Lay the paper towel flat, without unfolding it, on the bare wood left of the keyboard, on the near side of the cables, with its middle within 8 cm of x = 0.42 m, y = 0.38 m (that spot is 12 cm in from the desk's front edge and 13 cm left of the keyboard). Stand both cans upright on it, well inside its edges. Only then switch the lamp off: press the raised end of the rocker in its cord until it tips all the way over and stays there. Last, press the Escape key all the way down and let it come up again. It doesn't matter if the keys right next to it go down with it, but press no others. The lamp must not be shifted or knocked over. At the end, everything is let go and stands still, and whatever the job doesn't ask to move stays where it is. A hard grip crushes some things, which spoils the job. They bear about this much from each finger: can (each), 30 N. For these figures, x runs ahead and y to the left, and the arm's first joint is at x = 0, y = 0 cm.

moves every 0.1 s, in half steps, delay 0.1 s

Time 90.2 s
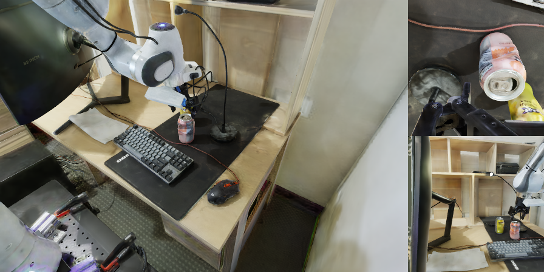C541 R480624426509598519411499546088e422495332

R511540517503508494500
R516540518503506494500
R514538520503506494500
R513530518501504496500
R514528520501504496500
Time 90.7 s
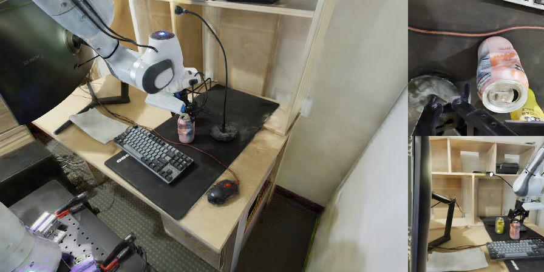C541 R480629426509598520412498548088e423497334

R516526521500504494500
R517528523501504493500
R518528524501504493500
R518524524503504494500
R518520521503504494500
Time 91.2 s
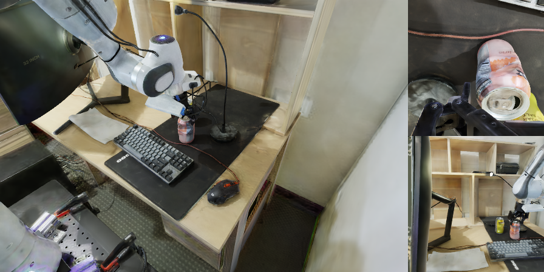C541 R480631426509598520412498547088e424498335

R518516521501504496500
R517512520501504496500
R517512520501504496500
R517512520501504496500
R514512517501504496475
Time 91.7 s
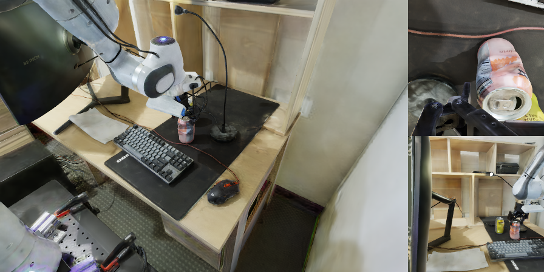C541 R481632427509597520412499548088e425499336

R510512513501504496475
R506508508500502497478
R501502504499500499488
hold
R499498496
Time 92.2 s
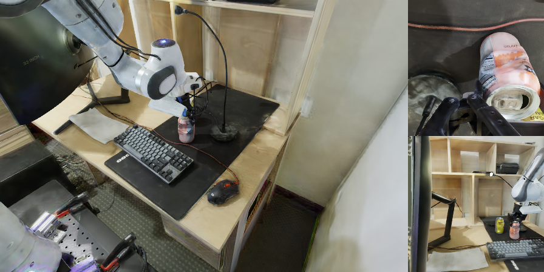C541 R483633429512597521413500549064e426500338

R497498494
R497498494
R497498494
R497498494
R497498494
R497498494
R497498494
R497498494
R497498494
R497498494
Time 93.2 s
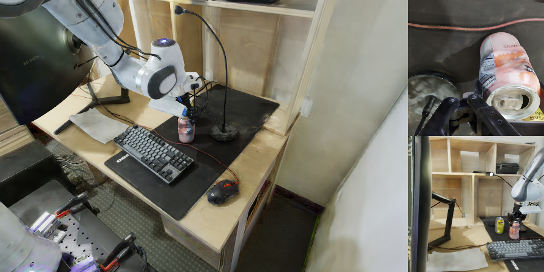C541 R483633429511597520413500549064e426500338

R499498496
R499498496
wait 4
R499478499
R499456499
R500430500
